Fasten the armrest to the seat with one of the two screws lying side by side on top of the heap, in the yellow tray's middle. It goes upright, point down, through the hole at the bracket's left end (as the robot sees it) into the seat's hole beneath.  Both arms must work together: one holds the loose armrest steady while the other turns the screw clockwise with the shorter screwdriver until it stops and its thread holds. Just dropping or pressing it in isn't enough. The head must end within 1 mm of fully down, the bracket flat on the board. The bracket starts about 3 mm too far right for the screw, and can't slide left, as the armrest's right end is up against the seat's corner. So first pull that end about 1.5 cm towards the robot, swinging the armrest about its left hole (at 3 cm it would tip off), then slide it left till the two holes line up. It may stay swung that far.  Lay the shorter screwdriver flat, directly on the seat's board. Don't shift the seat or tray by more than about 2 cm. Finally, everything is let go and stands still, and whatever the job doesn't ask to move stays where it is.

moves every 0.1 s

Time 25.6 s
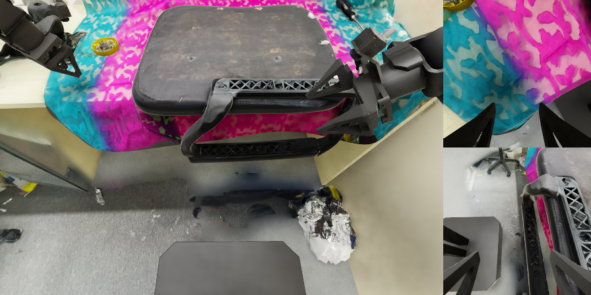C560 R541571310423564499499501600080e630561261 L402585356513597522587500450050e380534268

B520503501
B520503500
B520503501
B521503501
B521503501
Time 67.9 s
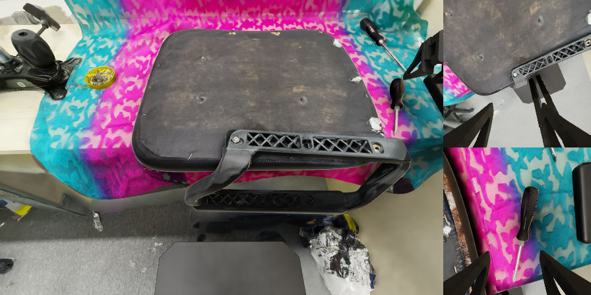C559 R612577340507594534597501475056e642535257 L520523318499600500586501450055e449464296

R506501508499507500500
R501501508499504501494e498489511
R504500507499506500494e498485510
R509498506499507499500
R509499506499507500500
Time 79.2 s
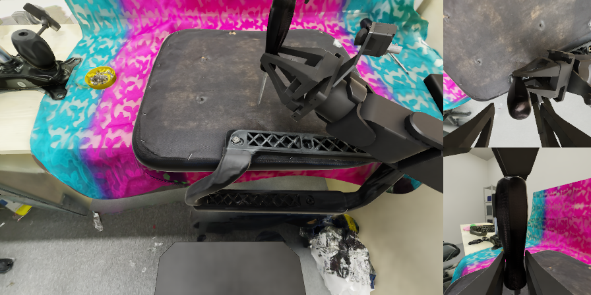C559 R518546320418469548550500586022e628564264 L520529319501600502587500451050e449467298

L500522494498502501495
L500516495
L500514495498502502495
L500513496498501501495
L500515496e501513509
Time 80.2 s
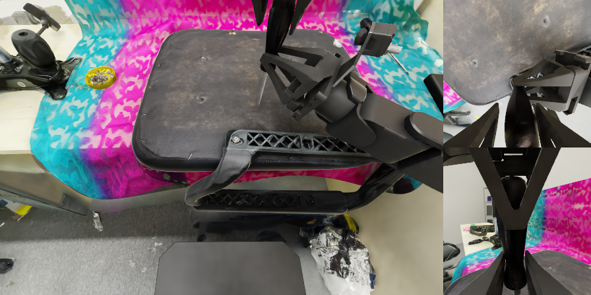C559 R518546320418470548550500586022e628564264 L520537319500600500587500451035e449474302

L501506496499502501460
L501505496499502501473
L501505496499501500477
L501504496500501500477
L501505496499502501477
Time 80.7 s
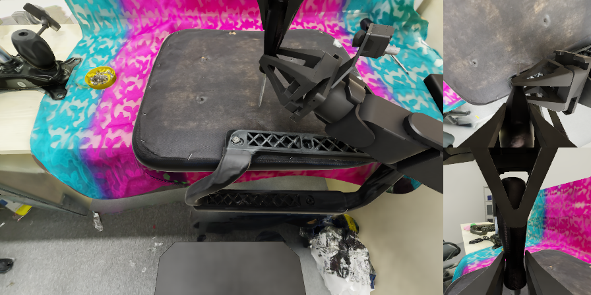C559 R518547319417470548550500587022e628564264 L520538319500600501587500451024e449474302

L501504497
L501503498
L502502497
L501501497
R501498501 L501501497
L501501498
L501501498
L501501498
L501501498
L501501498
L501501498
L501501498
R500498501500500500534 L501501497
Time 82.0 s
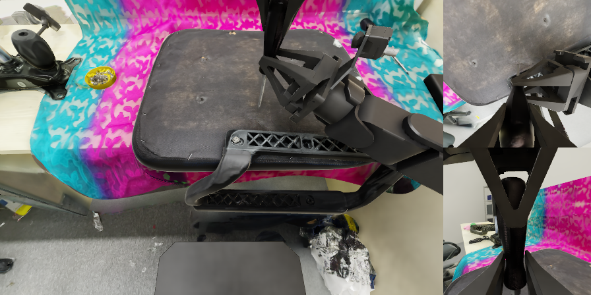C559 R518547320417470548550501586024e628564264 L520538319500600500587500451024e449474302

R500498500500500500534 L501501498
R500498500500500500530 L501501498
R499501499500500500510 L499497501
L499496503
L499496503
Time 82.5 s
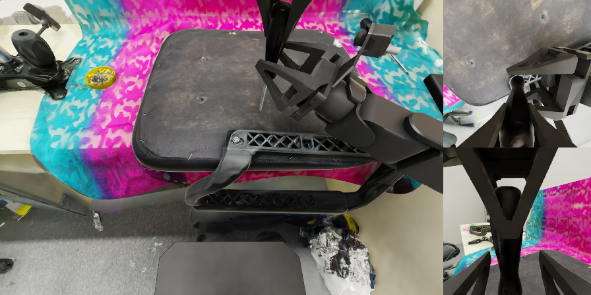C559 R518546320418470548551500586055e628563263 L520540317499600499586500449024e450475303

L499496502
L499497502
L499497502
L500498501
R511506493 L500498501
R524511486 L500498501
R534518482 L500498500
R525512489499501497500 L500498500
R515509491498498492500
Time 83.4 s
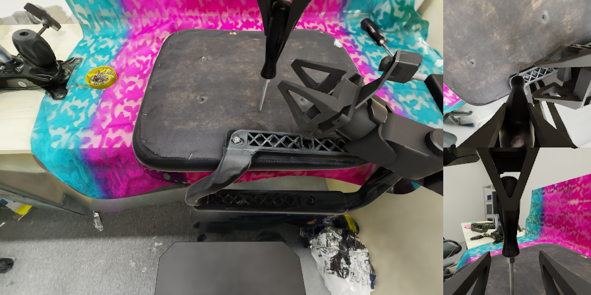C559 R527552314417471548550501587055e635558256 L520539317499600500586500449024e450475303

R513509490496495487500
R519512492495494483505
R519511494496494483505
R515514495495495483505
R515516495494495483500
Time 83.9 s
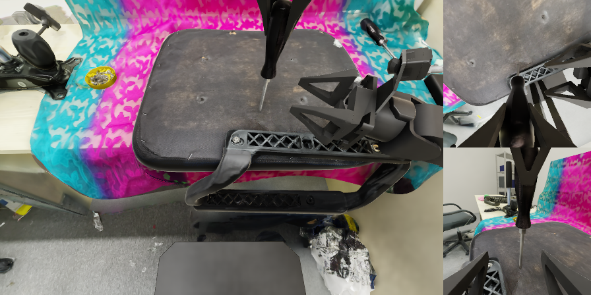C559 R531558309407499537537495593060e642545252 L520539317499600500586500449024e450475303

R517515496494495483500 L495499495500497500490
R519516498495496483500 L490498490500494500490
R519515498495496483500 L487498485500494500490
R518516497494495483500 L487497484500495499490
R517514497495495483506 L488498483500496499490e487506502
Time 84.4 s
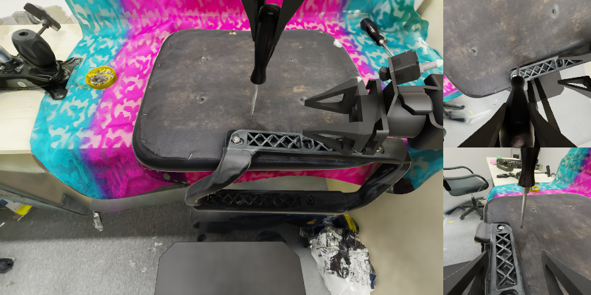C559 R537567304408531523523495597061e644537252 L515538313499600500592501460024e446474302

R518515498494496483506 L487498484500495500490e488507502
R518514497495496484505 L488500484499496499490
R517513498495496485500 L489504485498496499490
R513508499496498490500 L492504489498497499490
R510505501498499493500 L494504490498499500490
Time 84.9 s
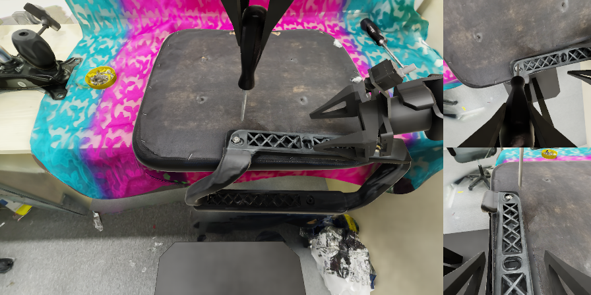C559 R542574302417554512513497599067e644533254 L511537308499600502595502468024e442476302

R509506498497498492500 L494504490498498500490
R509505499497499493500 L493504491498498500490
R507504500498499494500 L494504492498498499490
R506504499497499495500e499502501 L495505493
R503500501 L497508494
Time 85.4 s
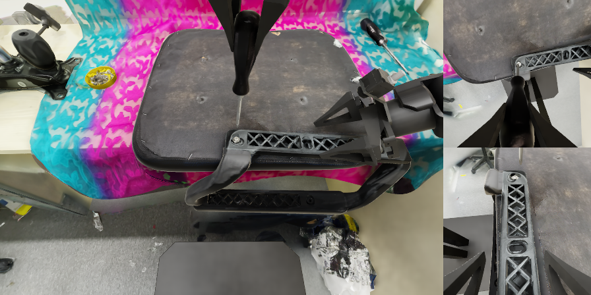C559 R545577300424565507509499600067e644533254 L508537305499600502596501472024e441477302

R500498503 L498510496
L498510497
L498507497
L499504498
L499503498
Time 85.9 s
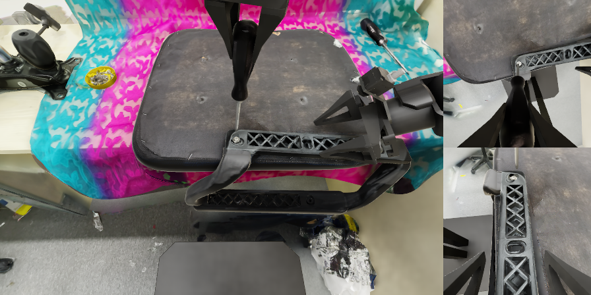C559 R546577300424565507509500600067e644533255 L508538305499600501596501472024e441479303

L499504498
L499504498
L499503499
hold
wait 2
R500505500
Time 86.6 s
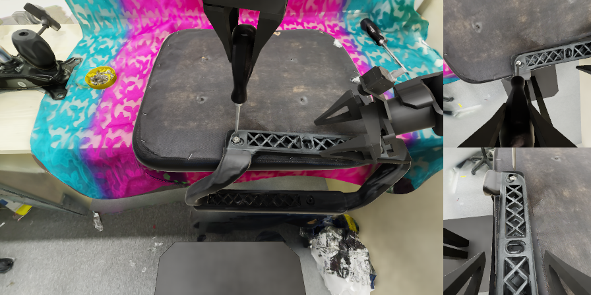C559 R546577301424564507510501600067e644533254 L508539304499600500596501472024e441480304

R500509500501499500500
R501512500
R501510501
R501509500
R501509500500499500496
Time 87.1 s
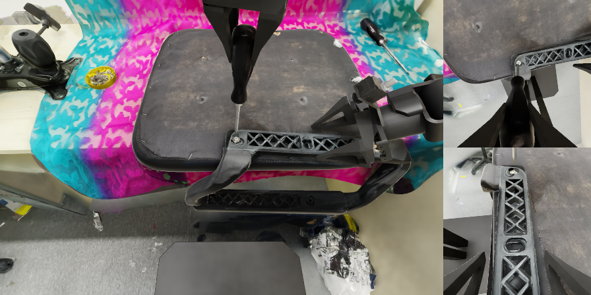C559 R545581300423563506508500600066e643535255 L508539304499600500596501472024e441480304

R501508500
R501509501501500499492
R501508500501500499495
R500505499500500499460
R501503500500500499460
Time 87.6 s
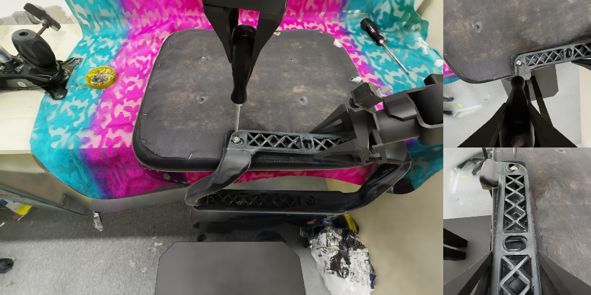C559 R546583301423563506508500600050e643536255 L508540304499600500596501472024e441480304

R500502500500500499460
R501502500500500499460
R500502500500500499460
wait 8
L500501498
L501503497
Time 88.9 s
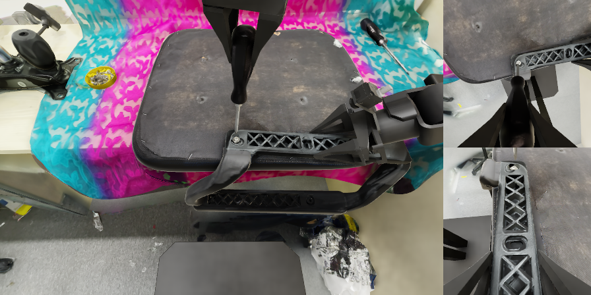C559 R546583301423563506508500600050e643536255 L508540304500600500596500472024e441480304

L501505497
L501505498
L501503498
L501501498
L502500498
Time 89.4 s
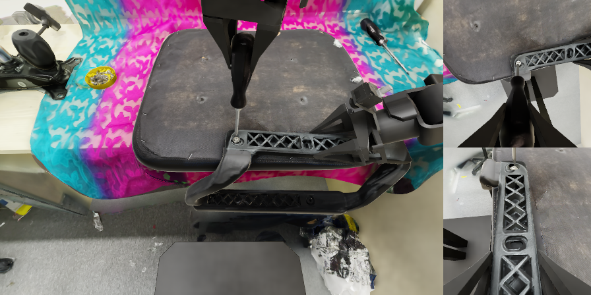C559 R546583301423563506508500600050e643536255 L508541304500600500596500472024e441481304

L502500498
L501499499
L501498500
L501498501
hold
L501499501500502500490
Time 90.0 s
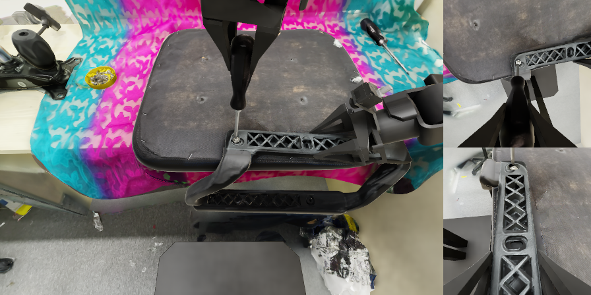C559 R546583301423563506508500600050e643536255 L508542303500600499596500471024e441481304

L501499501500505501490
L500499501501504501490
L499499502501503500490e499501500
Le499503502
L500502499
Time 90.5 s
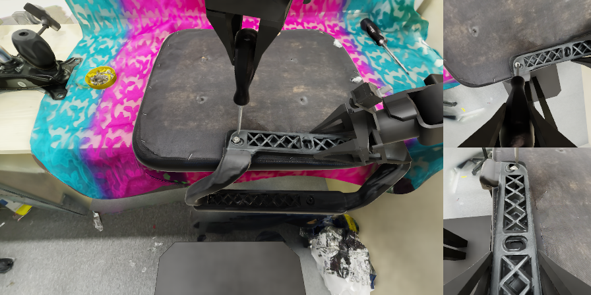C559 R546583301423563506508500600050e643536255 L509540304500600501594500467024e441480304

L499503498
L499503499
L500502499
hold
hold
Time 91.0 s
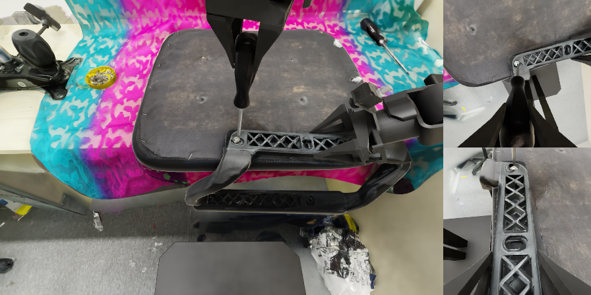C559 R546583301423563506508500600050e643536255 L509541304500600500594500466024e441481304

hold
hold
L498500500
L497500500
L497501500
L498501500
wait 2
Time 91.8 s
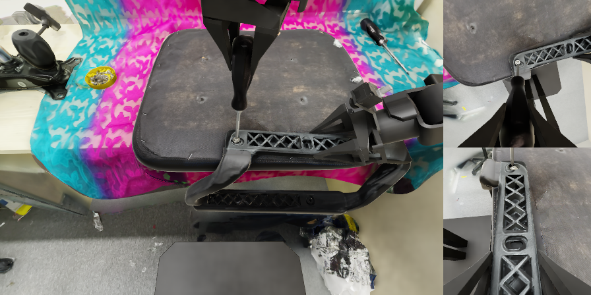C559 R546583301423563506508500600050e643536255 L508542303500600499594500466024e440481304

hold
hold
hold
hold
L499499501
L499500501
L499500502
hold
hold
hold
hold
hold
hold
L501499501
L501499501
L502499501
hold
hold
hold
hold
hold
L501500500
L501501501
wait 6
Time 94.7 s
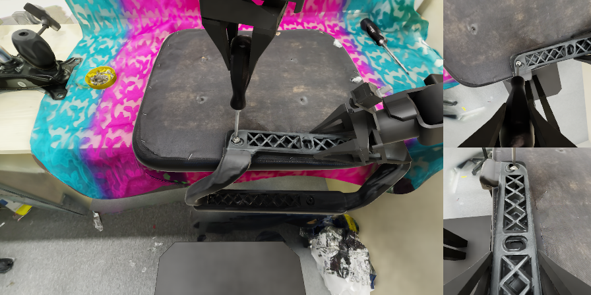C559 R546583301423563506508500600050e643536255 L508542304500600500594500466024e440481304

hold
L500500499
hold
L500500498
L501500498
L501500498
L500499498
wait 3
L500500499
L500501500
L500502500
hold
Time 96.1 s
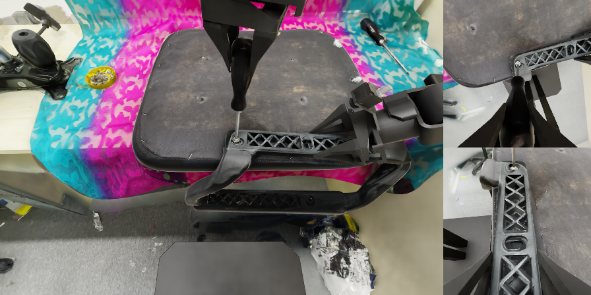C559 R546583301423563506508500600050e643536255 L508543304500600500594500466024e440482305

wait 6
L500500499
L500501499
hold
L500502499
hold
hold
hold
L499501499
L499502499
L499504499
L499505499
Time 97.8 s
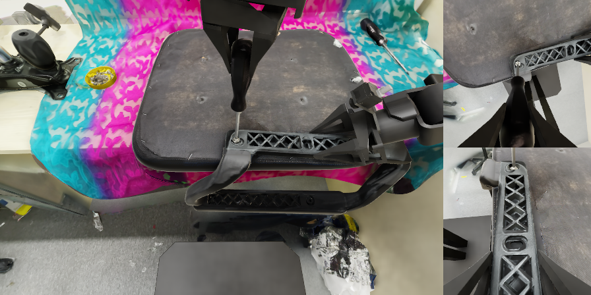C559 R546583301423563506508500600050e643536255 L508543304500600500594500466024e440482305

L499506499
L499506499
L499506499499502501490
L499506499499504501490
L498507499499506501490
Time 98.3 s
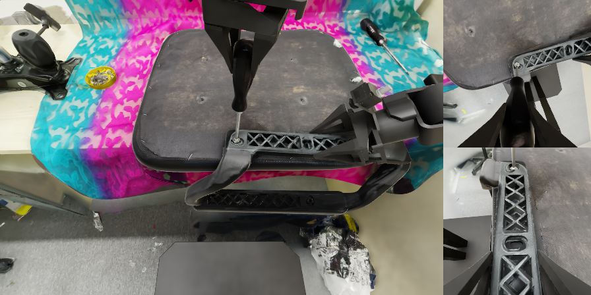C559 R546583301423563506508500600050e643536255 L509543304502600501593499463024e440483305

L497506499499507502490
L496505498499509502490
L497504498499511502490
L496504498499513502490
L496503498500515502490
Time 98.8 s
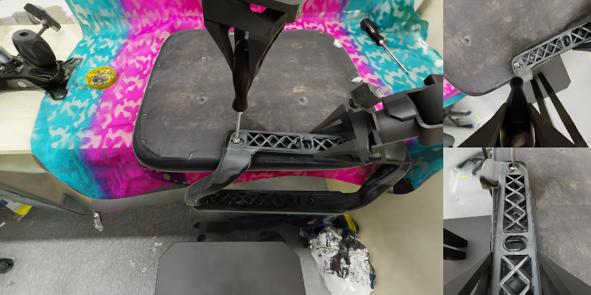C559 R546583301423563506508500600050e643536255 L509543304501600500584499445024e437480303

L496504498500515502490
L496504499500514502490
L496505499499515502490
L495505499499514501490
L495504500499513501490
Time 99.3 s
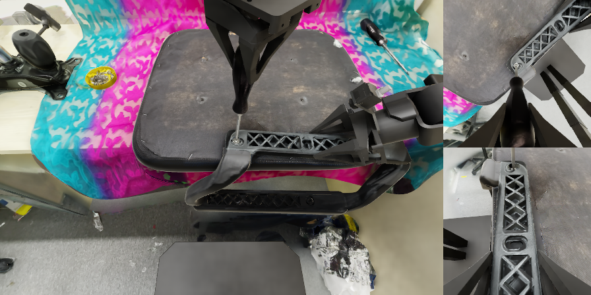C559 R546583301423563506508500600050e643536255 L509544303501600501565499424024e435479302

L496504500499514502490e496492494
L496505500499514502490e498489494
L496505501499513502490
L495505502499512501490
L495506501499512502490
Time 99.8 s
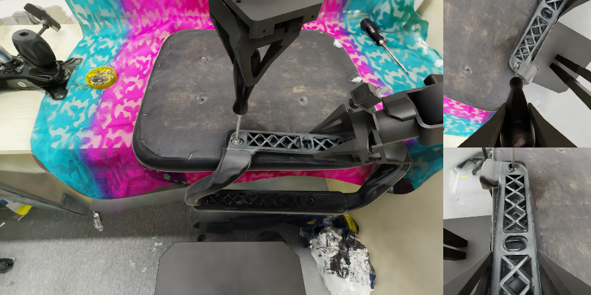C559 R546583301423563506508500600050e643536255 L510544302501600502540501408024e434476300

L496507501498513502490e500491495
L496507502498513501490e502488494
L494506503498512502490
L495506502499512502490
L495506502498512502490e502493496
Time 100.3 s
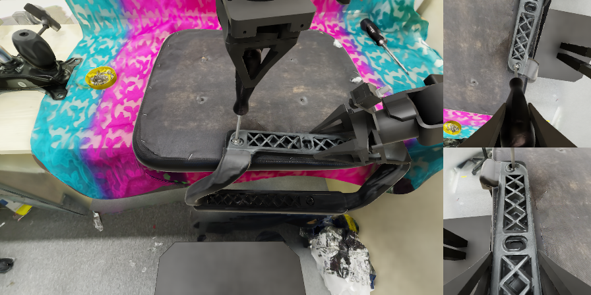C559 R546583301423563506508500600050e643536255 L510544302502600501513501401024e433473298

L495507502498513502490e504490495
L494506503499512502490
L495506502499512503490
L496506502499512502490e506494498
L496508502499513502490e508492497
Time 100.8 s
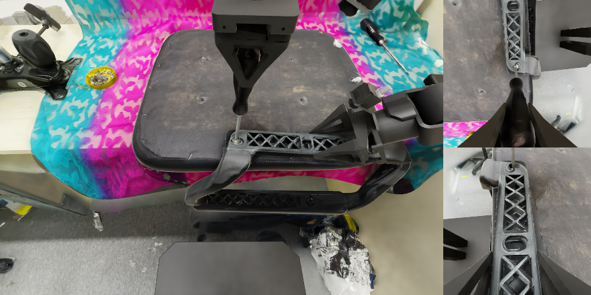C559 R546583301423563506508500600050e643536255 L510544302503600500486501401024e434471297

L495508502499514503490
L496507502499514503490
L497507502499513502490e508497500
L497507502499513502490e509496500
L497507502500513503490
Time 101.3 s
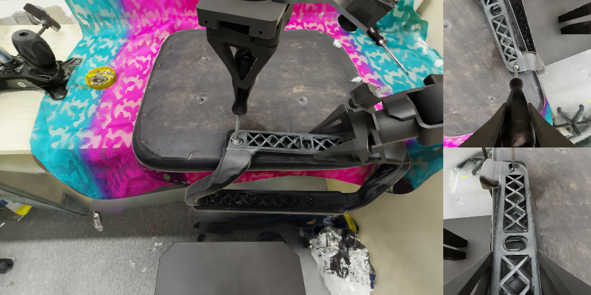C559 R545583301423563506508500600050e643536255 L509544301502600500459501409024e436469296

L497507502500513503490
L497506502499513502490
L497506503499514502490e508501503
L498507502499514502490e509500503
L498506503500513503490
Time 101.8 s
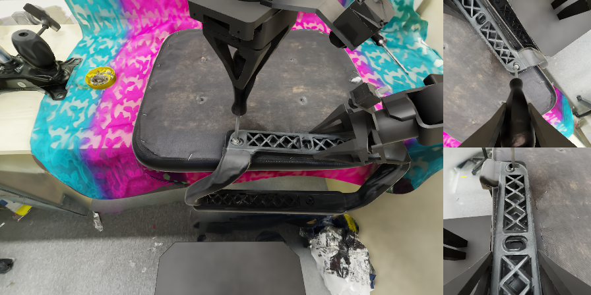C559 R545583301423563506508500600050e643536255 L509544301502600500436501423024e438469297

L498506502500514503490
L498506502499514502490
L498506502499514501490
L498507502499514501490
L499507502499510501490
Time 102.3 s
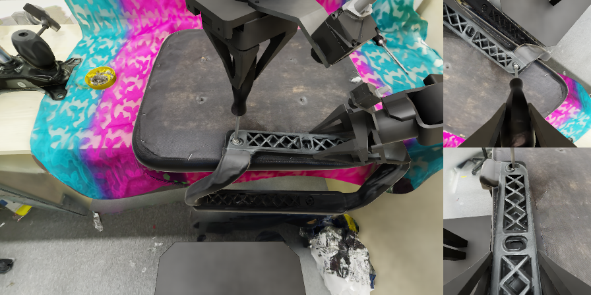C559 R545583301423563506508500600050e643536255 L508544301501600500418501443024e439472299

L499508502499507501490
L499508502499504501490
L500508502
L500507502
L499507502
L499507501
L499507501
L499507502
L499507502
L499507502
L499507501
L499507501
L499507502
L500503502
L500499502
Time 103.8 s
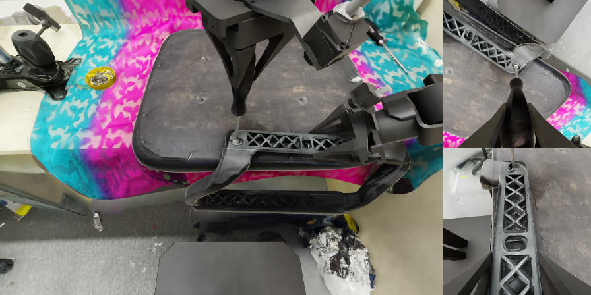C559 R545583301423563506508500600050e643536255 L508544301501600500414501448024e439473300

L499494501
L499488502
L499483502
L500480503
L501484505503499500490
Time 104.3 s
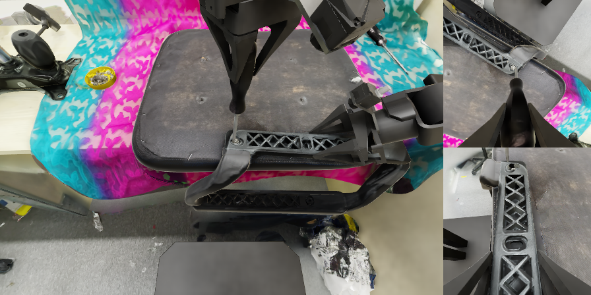C559 R545583301423563506508500600050e643536255 L508541300499600497414498449024e440470298

L501490507503498500490
L500494506
L501494505
L501493505
L501494505
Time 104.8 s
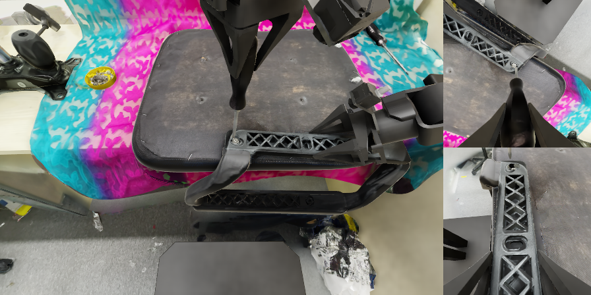C559 R545583301423563506508500600050e643536255 L508540300499600498414498448024e441469298

L501495504
L500497502
L500498501
hold
hold
